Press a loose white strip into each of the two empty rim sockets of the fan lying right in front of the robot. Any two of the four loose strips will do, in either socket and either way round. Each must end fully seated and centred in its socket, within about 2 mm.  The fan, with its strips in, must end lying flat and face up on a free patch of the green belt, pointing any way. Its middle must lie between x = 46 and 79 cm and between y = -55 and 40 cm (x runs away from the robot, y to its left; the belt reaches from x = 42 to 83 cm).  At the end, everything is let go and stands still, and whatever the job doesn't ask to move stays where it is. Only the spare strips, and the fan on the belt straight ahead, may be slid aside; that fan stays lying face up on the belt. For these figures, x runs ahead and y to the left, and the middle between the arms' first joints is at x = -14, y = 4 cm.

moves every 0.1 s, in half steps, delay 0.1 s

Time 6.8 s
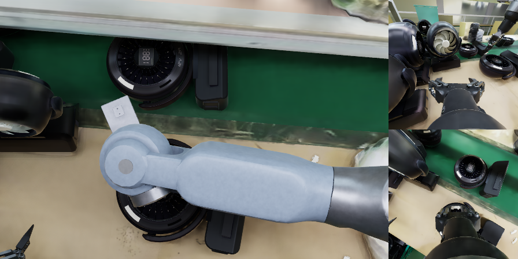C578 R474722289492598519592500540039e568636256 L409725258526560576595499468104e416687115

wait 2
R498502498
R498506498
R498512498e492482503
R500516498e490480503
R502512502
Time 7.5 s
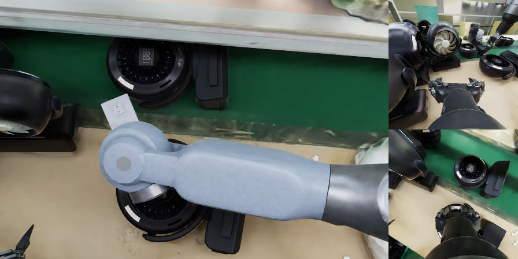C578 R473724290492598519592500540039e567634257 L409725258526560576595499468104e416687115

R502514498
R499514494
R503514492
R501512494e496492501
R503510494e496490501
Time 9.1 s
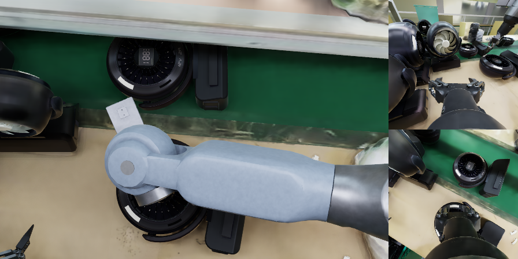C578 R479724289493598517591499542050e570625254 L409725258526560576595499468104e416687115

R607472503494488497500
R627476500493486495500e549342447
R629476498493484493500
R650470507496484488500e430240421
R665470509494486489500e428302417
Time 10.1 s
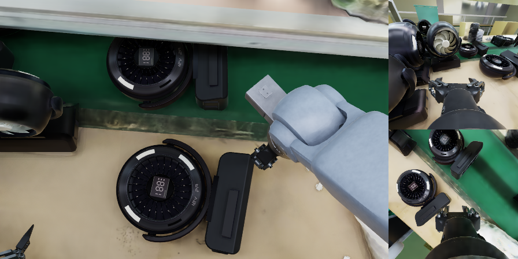C578 R539716287500600503576498565050e571576232 L409725258526560576595499468104e416687115

R591582501491486495500
R584598496491486495500
R577598499491488495500
R561580500493490495500e476546546
R547562504495492497500e467534539
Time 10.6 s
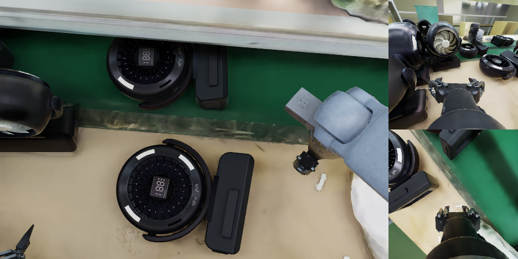C578 R561737286505600495567500574050e573587240 L409725258526560576595499468104e416687115

R525528507
R511510505
R499500506
R497500505
R497500505
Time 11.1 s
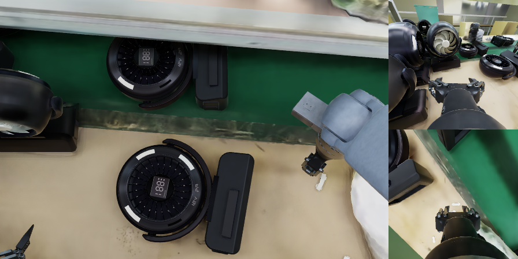C578 R565743286507600494565500576050e570591244 L409725258526560576595499468104e416687115

R499500504
hold
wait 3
R500508500
R500516500500498500500
R502526500500496500500
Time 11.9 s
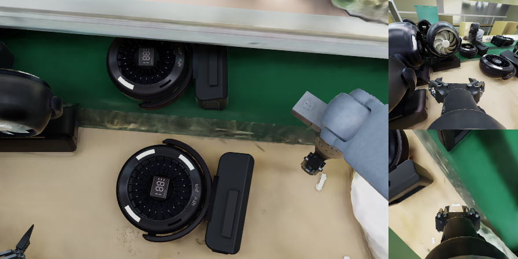C578 R565744287506600494565500576050e569592245 L409725258526560576595499468104e416687115

R502530502500494500500
R502526500e488516514
R502520500e488512512
R504512501
R504510499
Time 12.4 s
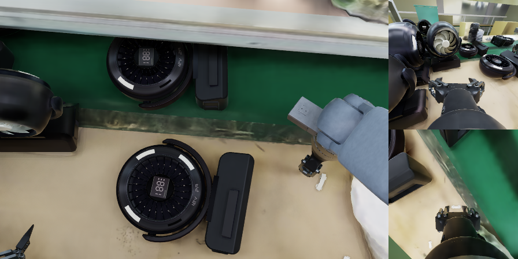C578 R565750286506600494562501578050e568595247 L409725258526560576595499468104e416687115

R502504502502500500477
R502502500500500500477
R502500498500500500483
R502500498500500498491
R502498498500500498491
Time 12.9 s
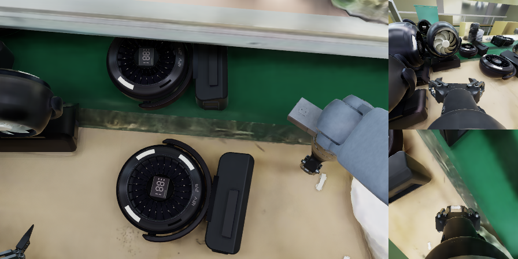C578 R565751287506600495562500579037e568596248 L409725258526560576595499468104e416687115

R502500498500500500491
hold
hold
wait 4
R498482500
R496466501500502500490
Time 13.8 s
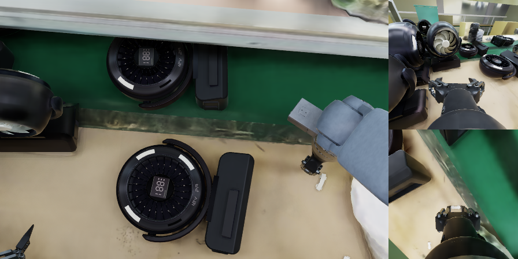C578 R566750286507600495562500579037e568595246 L409725258526560576595499468104e416687115

R490430497505506503490
R483406492507510507490
R479382491509514509490
R472374486511514509490
R459384479514514510490
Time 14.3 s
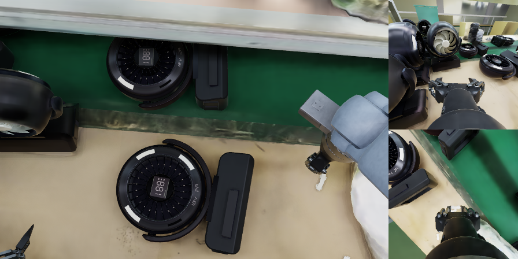C578 R562729286502600500568498573037e571580235 L409725258526560576595499468104e416687115

R450400473514516510490
R426440460512516511490e473440439
R405472453512514511490e462454461
R390504435509512509490
R379516432509514509490
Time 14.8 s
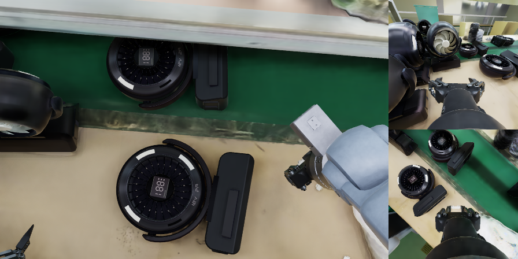C578 R545711279494599514579496561037e569564219 L409725258526560576595499468104e416687115

R375524427509512509490
R377524428509512509490e508520525
R378526424510512511490e520538544
R372524425508512513490
R379524426508512511490
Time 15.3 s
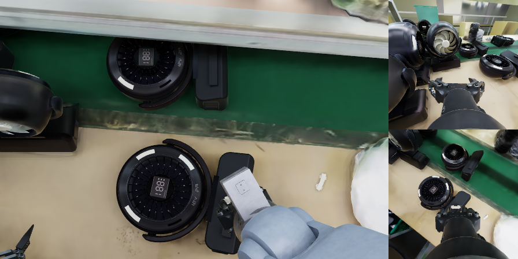C578 R514716264488596527587497548038e566567225 L409725258526560576595499468104e416687115

R383524431509510509490e474576590
R407522442505508507490e498590587
R422518448501506508490
R460508475
R486504486e504522516
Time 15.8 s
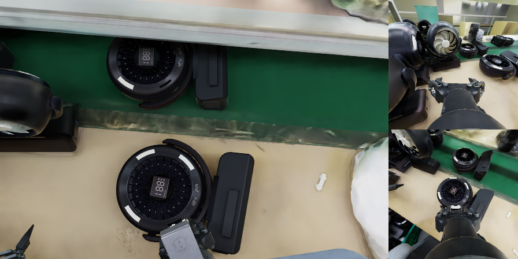C578 R491720252485593535591500540038e559581241 L409725258526560576595499468104e416687115

Re517518508
R497502496
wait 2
R498504502
R497508505
R495512509e529546522
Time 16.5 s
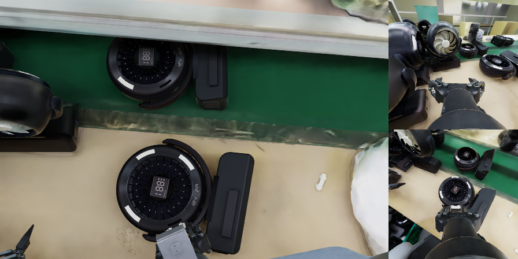C578 R491721251485593534591500541038e560584243 L409725258526560576595499468104e416687115

R495514511e540560527
R495514507
R495512507
R497510508e530548514
R499510508e541562517
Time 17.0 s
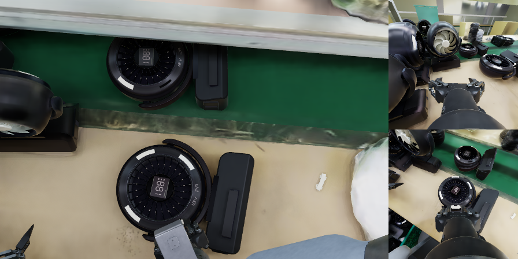C578 R490724253485593535591499541038e565594247 L409725258526560576595499468104e416687115

R497510505
R495510507
R497510506e521542509
R497510506e527550508
R497508506
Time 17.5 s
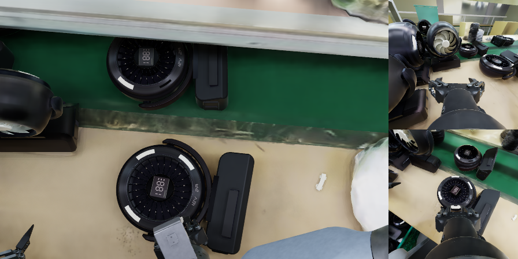C578 R490726254485593534591499541038e570602250 L409725258526560576595499468104e416687115

R497506505
R497502505
R496502503e508516503
R498502502e508516501
R496502503
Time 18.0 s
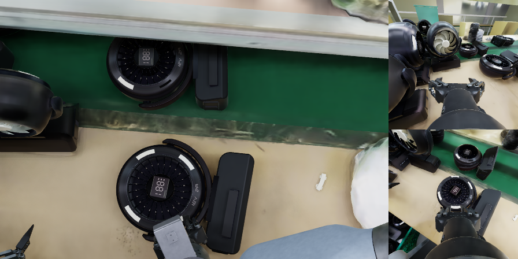C578 R489727254485593534591499541038e572607250 L409725258526560576595499468104e416687115

R496502503
R498502502
R498502502
R496502503
R496502503
R498502502
R498502502
R496502503
R496502503
R498500502500500500514
R498500502500500500514
R502492502500502500513
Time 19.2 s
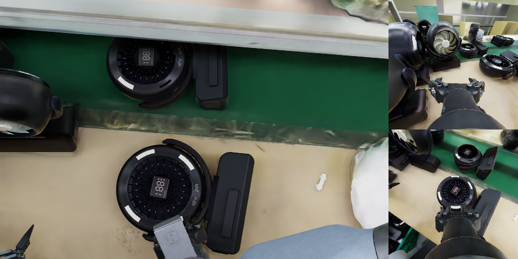C578 R489727254485593534591500541038e573607250 L409725258526560576595499468104e416687115

R506484503502504500513e525516494
R526470511504518501512e542518486
R542466510502530502500
R561468520506542501540
R577472532508550501540e557520472
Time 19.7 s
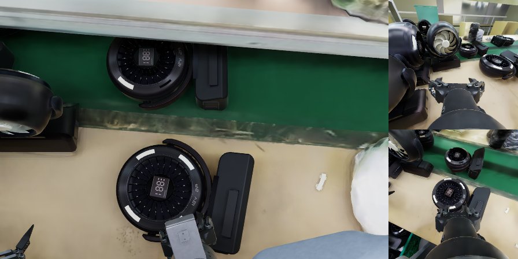C578 R496721257491592538597499525056e580609247 L409725258526560576595499468104e416687115

R585484533506550501529e561530471
R583494531506550503511
R566498525506538501500
R553502517504528499500
R528500510502516500500
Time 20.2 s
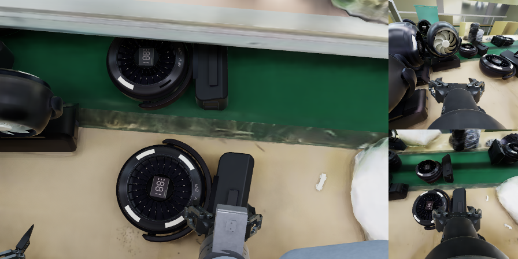C578 R515718265507589545599500485090e590613242 L409725258526560576595499468104e416687115

R511500505
hold
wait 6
R502506502
R502512502502500500500
R504522501506500499500
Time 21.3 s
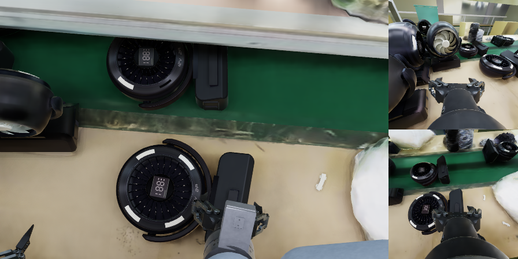C578 R518719266509589545598500480090e591614241 L409725258526560576595499468104e416687115

R502530500508500499500
R499536496508498497500
R499540496508498497500
R501538496508500497500
R501536496508500497500
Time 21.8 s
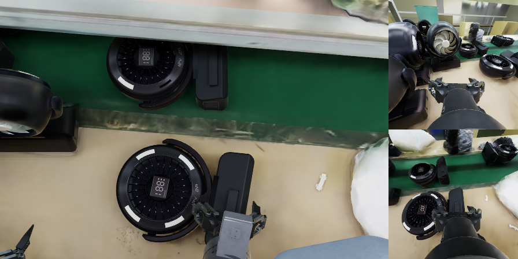C578 R518727267510585552598500480090e586618246 L409725258526560576595499468104e416687115

R500528498
R502520498502498500500
R500508500502500500460
R498504498502500500460
R498502500500498500460
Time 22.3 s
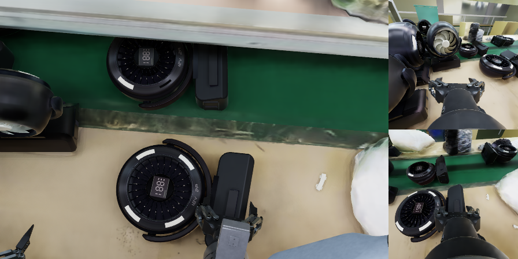C578 R518731266511583555598500480079e582621249 L409725258526560576595499468104e416687115

R500502500500498500460
R500502500500500500460
R500502500500500500460
hold
R505492503
R507484509
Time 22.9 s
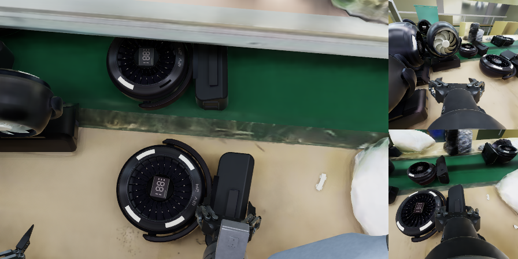C578 R518731266511583555598500481077e584620247 L409725258526560576595499468104e416687115

R525468517
R534456526
R553448533504496501490
R567448533504496501490
R586450535504498501490
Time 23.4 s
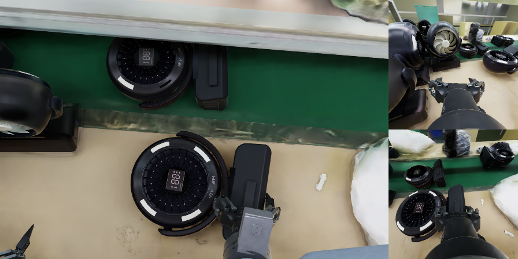C578 R530723271511584554598499482077e598614232 L409725258526560576595499468104e416687115

R592450536504496501490e607488358
R604452538506496501490e605510338
R606454540508496501490
R611454543508498501490
R613454545510498501490
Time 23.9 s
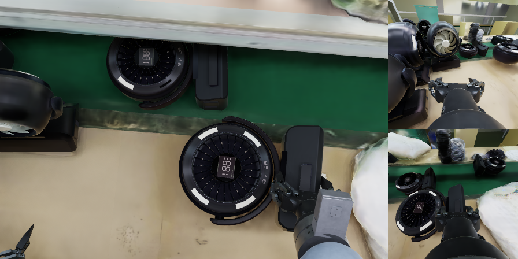C578 R556714278507583556599499488077e620615198 L409725258526560576595499468104e416687115

R605456558510498501490e531572373
R596460567510498501490e515560417
R579462590512498500490
R569470602512500498490
R551472620514498498490
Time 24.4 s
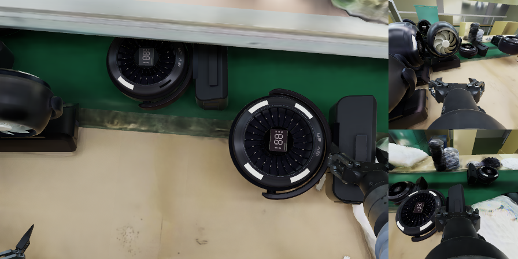C578 R576709292505580560600501491077e625624179 L409725258526560576595499468104e416687115

R544482625512498498490
R535496620510498497490e483484581
R534506614510500497490e483498579
R526526603506502501490
R524536598
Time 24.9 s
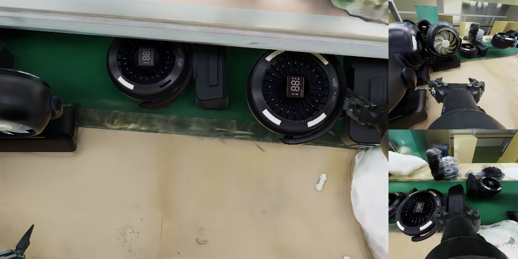C578 R585712322504576565600501493077e621619199 L409725258526560576595499468104e416687115

R521540594
R521540590
R517538576500500498490e473528564
R515536565496500499490e473532556
R509534549492502501490
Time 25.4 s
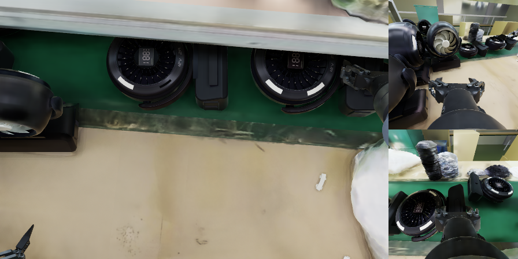C578 R589725338505577564600500493077e614622217 L409725258526560576595499468104e416687115

R506532540490502501490
R502522532492500501490
R502518526494500501490
R501510520
R498504516500500502490
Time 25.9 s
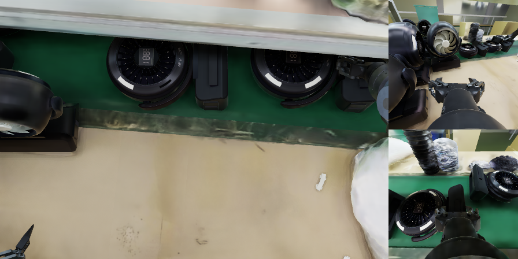C578 R590735343505583556600499493077e608626227 L409725258526560576595499468104e416687115

R498498514
R496496513
R495494511
R495496509
R495496509
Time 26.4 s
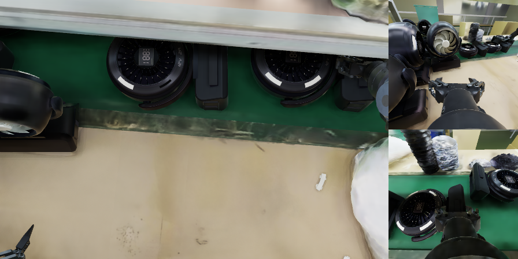C578 R590737345504583555600500493077e607627228 L409725258526560576595499468104e416687115

R495496507
R495496507
R495496505
R495496505
R495496505
R495496505
R494496503
R496496503
R498496502
R498496502
R498496502
hold
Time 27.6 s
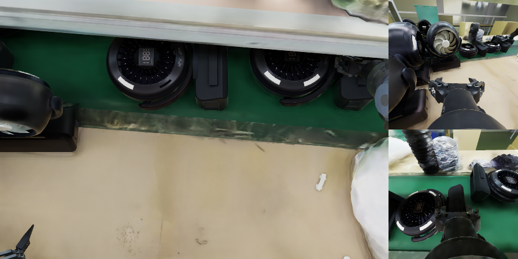C578 R590737345504583556600500493077e607627228 L409725258526560576595499468104e416687115

hold
hold
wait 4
R502502500500502500514
R502502500500502500514
R502502500500500498513
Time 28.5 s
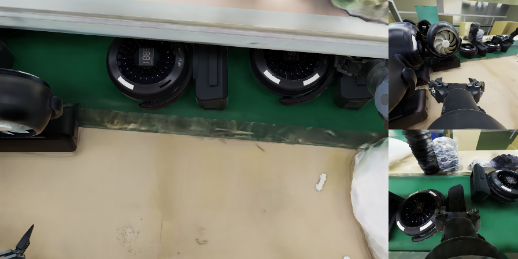C578 R589736346504582557600501492082e607627228 L409725258526560576595499468104e416687115

R503512492496500499505
R502502486
R502490484
R499474478
R496466470
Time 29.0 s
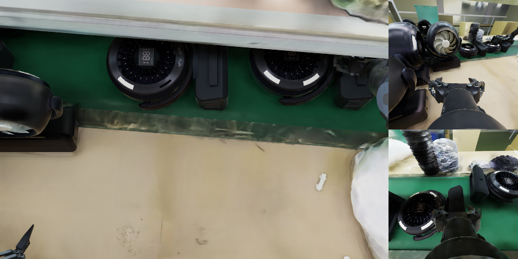C578 R590734344504583556600500492090e608626226 L409725258526560576595499468104e416687115

R494462456
R492462443
R488464431
R486464427
R487472437
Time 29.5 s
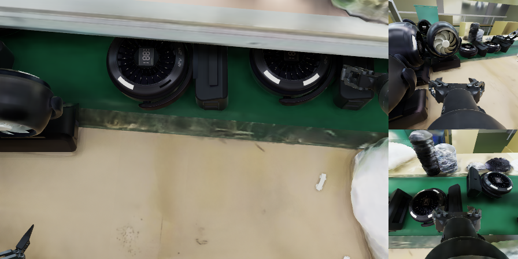C578 R590722331505583556600500491090e615621214 L409725258526560576595499468104e416687115

R489480449
R490492471
R494500489
R497502496
hold
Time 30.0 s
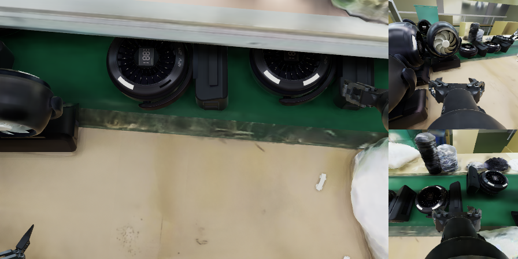C578 R588720325504583556600501492090e619620207 L409725258526560576595499468104e416687115

hold
R499504496
hold
hold
hold
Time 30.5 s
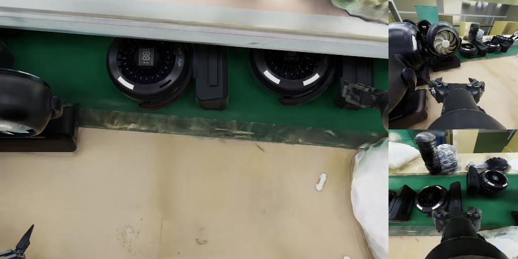C578 R588720324504583556600500492090e619620207 L409725258526560576595499468104e416687115

hold
hold
hold
hold
hold
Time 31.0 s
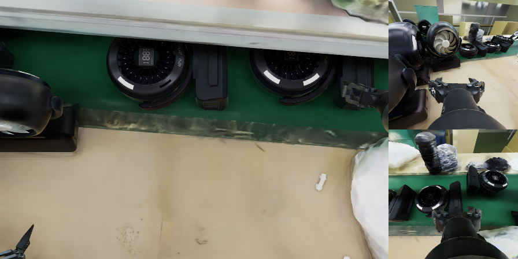C578 R588720324504583556600500492090e619620207 L409725258526560576595499468104e416687115

done
